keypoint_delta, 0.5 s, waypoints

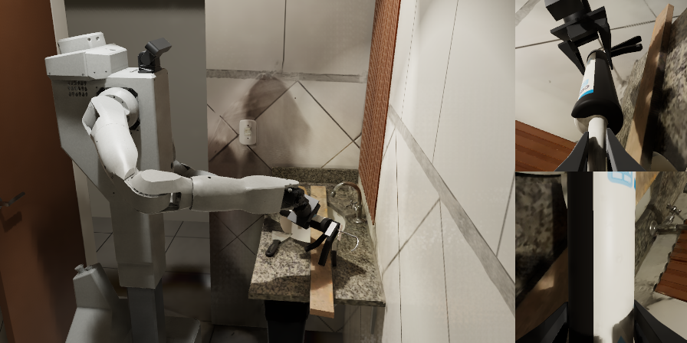R 181 735 1530, 36 70 62, 54 -70 47, 49. L 74 756 1684, 56 -11 -82, -27 91 -31, 14. Camera 881, 0 34 94, 100 0 0

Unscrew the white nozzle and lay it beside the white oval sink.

R500499501523470520477529480 L498500499497474501508522503
